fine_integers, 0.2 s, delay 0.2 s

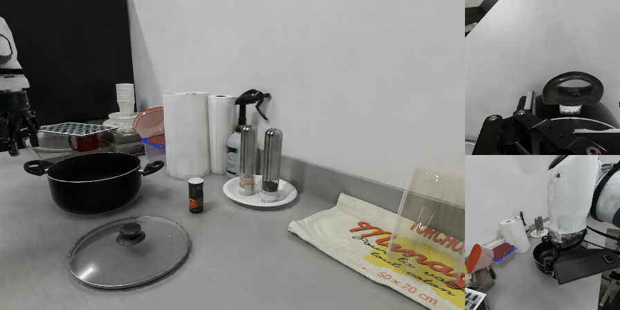R 405 338 146, 6 -8 -99, 66 75 -2, 88. Camera 268 -605 399, 67 68 -31, 71 -70 2
40465,33827,14615,10773,28536,-846,8780

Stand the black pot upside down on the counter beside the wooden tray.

40885,34150,9642,11107,28398,-550,8780
